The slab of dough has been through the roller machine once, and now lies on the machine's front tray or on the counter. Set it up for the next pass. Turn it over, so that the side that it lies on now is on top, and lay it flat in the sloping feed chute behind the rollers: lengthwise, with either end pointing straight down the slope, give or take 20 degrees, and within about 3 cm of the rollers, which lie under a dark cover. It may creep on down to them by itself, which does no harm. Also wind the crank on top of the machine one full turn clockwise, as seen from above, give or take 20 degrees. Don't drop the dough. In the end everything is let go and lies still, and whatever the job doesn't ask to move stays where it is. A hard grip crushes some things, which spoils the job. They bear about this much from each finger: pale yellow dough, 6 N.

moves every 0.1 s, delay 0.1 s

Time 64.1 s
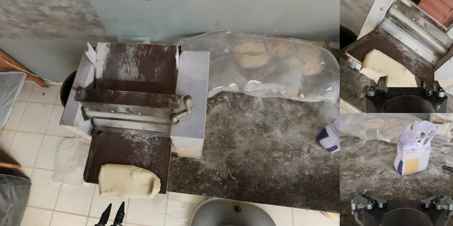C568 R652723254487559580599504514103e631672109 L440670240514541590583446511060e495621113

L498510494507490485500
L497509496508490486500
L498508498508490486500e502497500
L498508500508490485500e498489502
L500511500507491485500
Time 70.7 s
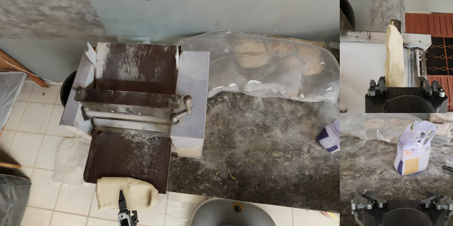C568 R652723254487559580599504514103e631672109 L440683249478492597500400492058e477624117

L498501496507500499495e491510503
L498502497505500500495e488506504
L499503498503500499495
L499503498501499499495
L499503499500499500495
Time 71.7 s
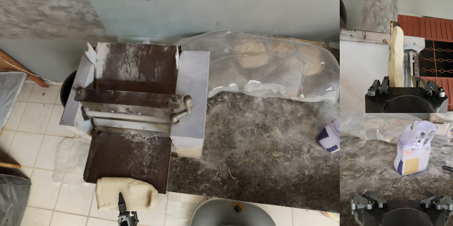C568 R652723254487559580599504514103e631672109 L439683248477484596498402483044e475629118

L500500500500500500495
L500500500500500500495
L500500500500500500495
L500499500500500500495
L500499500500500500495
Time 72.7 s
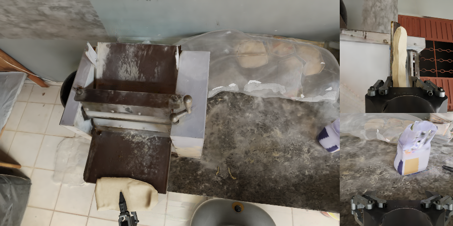C568 R652723254487559580599504514103e631672109 L439683248477484596498401483032e475629118

L500500500500500500495
L501499500500500500495
L500499500500500500495
L500500500500500500495
L500500500500500500495
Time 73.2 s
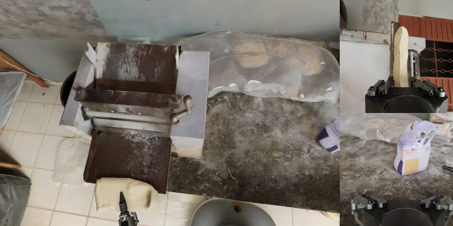C568 R652723254487559580599504514103e631672109 L439683248477484596498401483028e475629118

L500500500500500500508
hold
hold
hold
L498480499503496507500
L496461499507493513500
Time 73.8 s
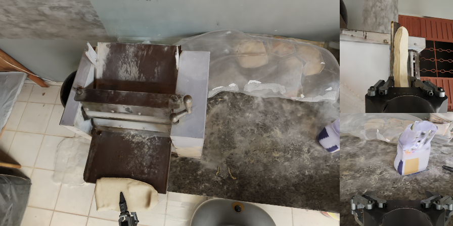C568 R652723254487559580599504514103e631672109 L438682248476483596500402483027e476629118

L496450500509492515500
L497450501508492516500e503498499
L497450503508492516500e497498501
L498452507507493515500
L498451510507492515500
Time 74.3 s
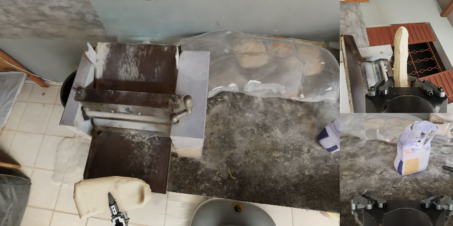C568 R652723254487559580599504514103e631672109 L436659248470462588530409471027e479631117

L498450513508491516500
L499449517508491516500e483519507
L499450521507492515500e478523510
L501451526507492515500
L500450528508491515500
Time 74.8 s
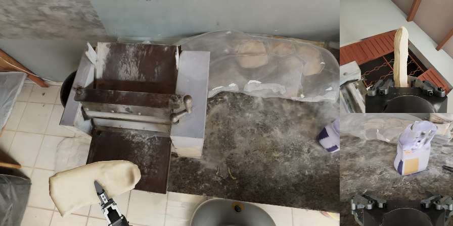C568 R652723254487559580599504514103e631672109 L435634256469443576559426468027e473641120

L503451531508491515500e469548526
L503453531508491515500e470553533
L501454529510491514500
L501457530509491514500
L500459529509490514500e482564557
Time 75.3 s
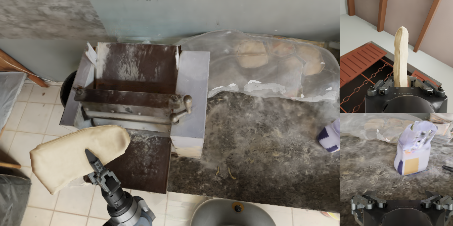C568 R652723254487559580599504514103e631672109 L438611272476425562581450470027e458665137

L500461530509490514500e481552563
L500464531508490513500
L502466532507490514500
L503468533507490514500e479517563
L501468534506489514500e483513563
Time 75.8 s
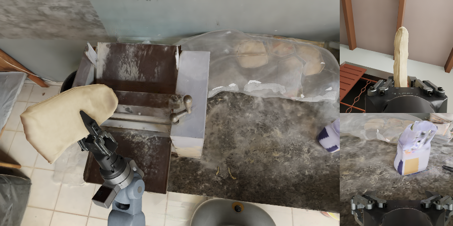C568 R652723254487559580599504514103e631672109 L443591288490412546596478480027e447683167

L501469535504488514500
L502471535503488513500
L503474537500488513500e489497548
L503475537498487513500e496502545
L501478533498486511500
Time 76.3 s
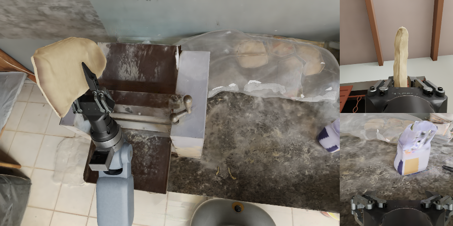C568 R652723254487559580599504514103e631672109 L448577306506409541600506500027e440684194

L502480531496487510500
L500489521496492506500e501500520
L500490520495491505500e503503519
L500489527493487506500
L504486528492486508500
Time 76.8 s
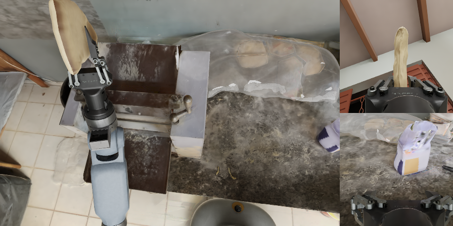C568 R652723254487559580599504514103e631672109 L451570321511414550595523519027e439681206

L504489527491486508500
L503493527490486507500
L505493524490486506500
L505494522490486506500
L506496521490486506500
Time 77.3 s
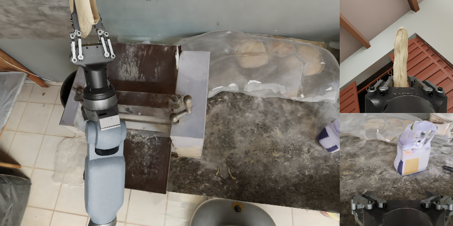C568 R652723254487559580599504514103e631672109 L453567336507427568584541536027e432668209

L504497520490486505500
L504499520489486505500
L503500519489486505500
L503501518489487505500
L502503517489486504500
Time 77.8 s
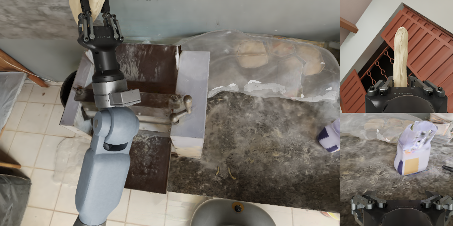C568 R652723254487559580599504514103e631672109 L455569348494444583568558544027e426649211

L500504516489485504500
L500506515488486504500e505393494
L499509515488485504500
L497514516488486502500
L497513515488486502500
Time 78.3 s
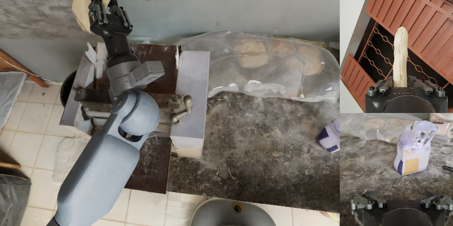C568 R652723254487559580599504514103e631672109 L455574357474464590554572544027e428608211

L492514512489485500500
L491515510489485499500e526454521
L488520508489486496500e527457520
L486519506491486496500
L483524504491486493500
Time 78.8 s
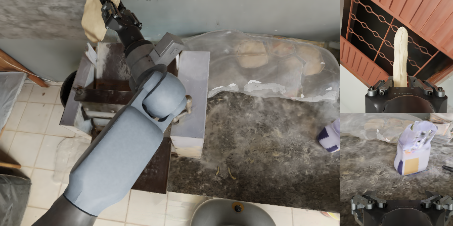C568 R652723254487559580599504514103e631672109 L452587363452487587547580538027e439586221

L483524503492486491500e524477520
L489509501497492496500e522476509
L487507499498492496500
L481520497495489491500
L487512499497492494500e518484508
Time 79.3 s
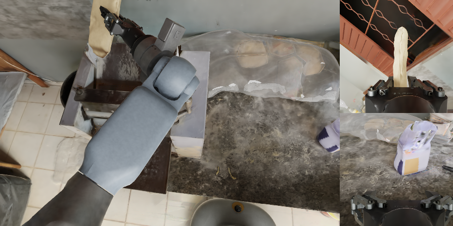C568 R652723254487559580599504514103e631672109 L446601364436508577552578535027e448578228

L487510498498492494500e521481506
L483517495496490491500
L483512497498492494500
L485510498498493494500e517487506
L486513497497492492500e523483507
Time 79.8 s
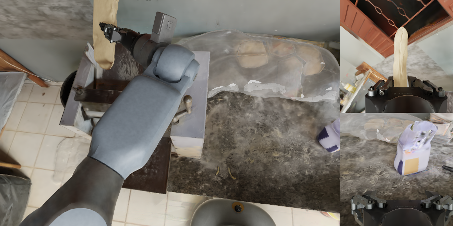C568 R652723254487559580599504514103e631672109 L441613363430525567559573535027e455573232

L484510496498492494500
L487502498500494498500
L489503498499495498500e516490504
L490503498499495497500e520486504
L489500498500495498500
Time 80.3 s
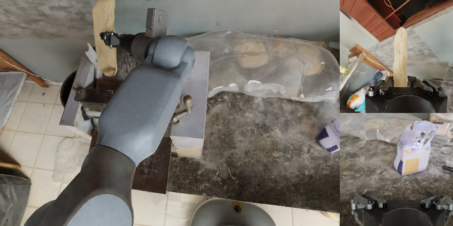C568 R652723254487559580599504514103e631672109 L437621362427537558563568536027e463568235

L490499498500496499500
L491500499499497499500e513492503
L492499499500497499500e517490503
L491496499500496500500
L491497498500496499500
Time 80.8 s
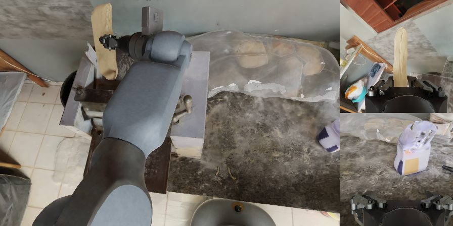C568 R652723254487559580599504514103e631672109 L435625361427542553565566537027e469565236

L492497499
L494495500e508495501
L494495500e508495501
L495492500
L495492500
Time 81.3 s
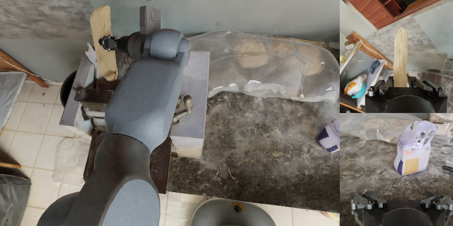C568 R652723254487559580599504514103e631672109 L434627361426544551565565538027e471564237

L495492500
L495492500
L497493500
L498496500
L499498500
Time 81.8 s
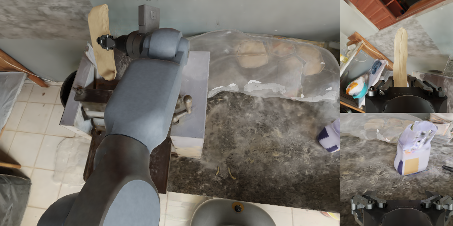C568 R652723254487559580599504514103e631672109 L433625361426543551565566539027e471564237

hold
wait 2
L501513502
L502526504500499499500
L503536501
L504533500
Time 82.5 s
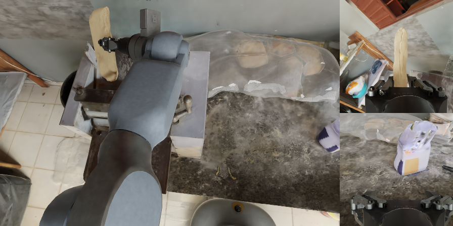C568 R652723254487559580599504514103e631672109 L433630362425542551564565541027e471565240

L503521499
L502517496
L501515494
L501516493
L501513493
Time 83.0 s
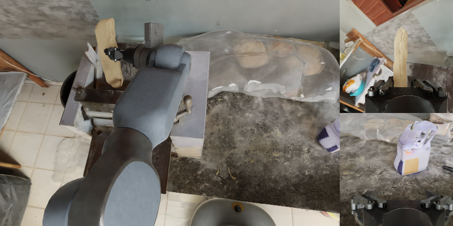C568 R652723254487559580599504514103e631672109 L433639360425543551564565540027e470567242

L501511494
L500511494
L500509495
L500509497
L501509500
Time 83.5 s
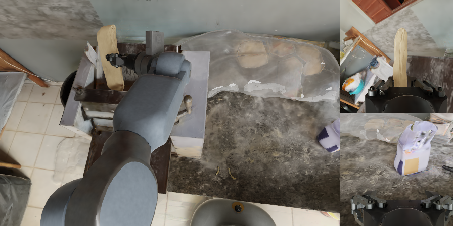C568 R652723254487559580599504514103e631672109 L433643358425543551564565540027e469568242

L501509500
L501506500
L501503500
L501503500
L501503500
L501502500
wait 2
L500501500499499500518
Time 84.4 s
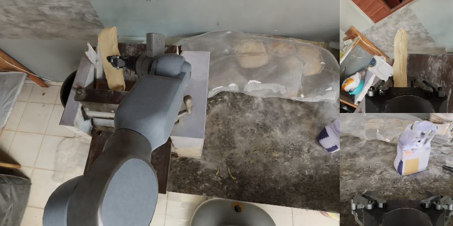C568 R652723254487559580599504514103e631672109 L433645358425543551564565540027e469568243

L500501500499499500518
L500501500500500500513
L500502499
L500502499
L499502499
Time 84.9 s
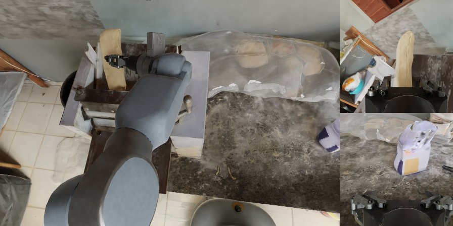C568 R652723254487559580599504514103e631672109 L434645359425543550564565540044e470569243

hold
L502504502500500499508
L505507505500500499507
L510503506500501498509
L515499506499502496506
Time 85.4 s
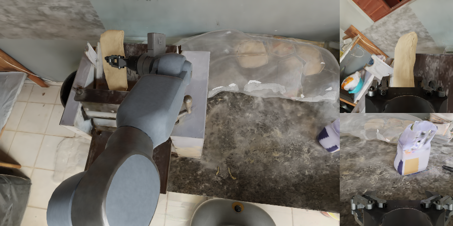C568 R652723254487559580599504514103e631672109 L434646359425543550564565540051e469569244

L519498506499504492514
L520497507499506490512e487501488
L521499507499506488508e484502487
L523501509499506487500
L525501510499506487500
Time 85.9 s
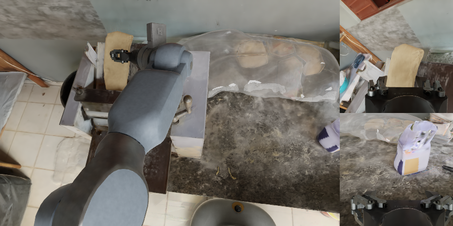C568 R652723254487559580599504514103e631672109 L442644362436555554576556534064e466569240

L525502509499506487500
L526502508500505490500
L526501508500503493500
L521496501499504493500
L515491495498505492500
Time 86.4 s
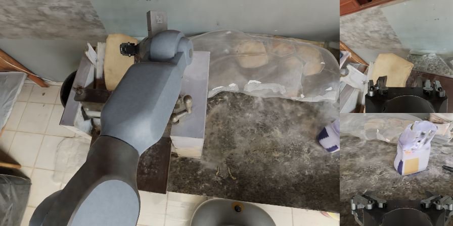C568 R652723254487559580599504514103e631672109 L453642365450565558586543527064e464569237

L505480489499505489500e489494474
L503471488500506487500e492491469
L497468487500506487500
L498472488500506488500
L494480492500502495500
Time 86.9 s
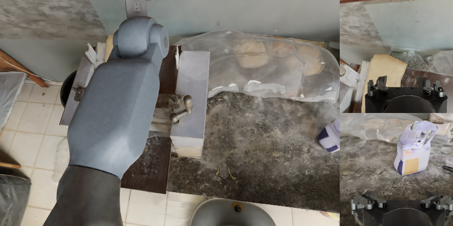C568 R652723254487559580599504514103e631672109 L457633360473576560596523514065e464563226

L492493497e515491498
L499503499
hold
hold
hold
